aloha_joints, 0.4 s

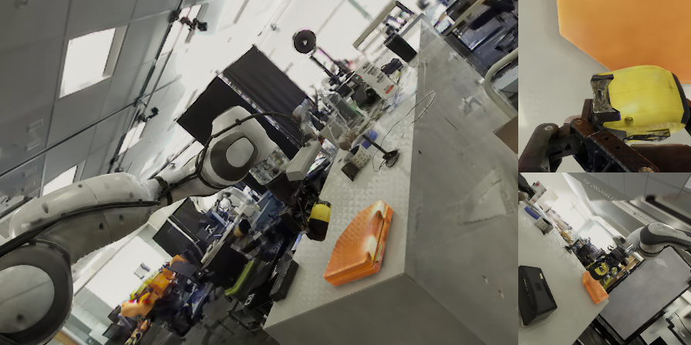R joints 0 20 5 -92 10 110 -103, 643 98 95, -5 18 -98, -97 -23 1, 81. Camera 229 -534 345, 55 83 -7, 52 -41 -75
[0.003, 0.356, 0.094, -1.606, 0.168, 1.915, -1.794, 0.92]

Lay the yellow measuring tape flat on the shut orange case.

[-0.218, 0.544, 0.130, -1.370, 0.499, 1.670, -1.994, 0.47]
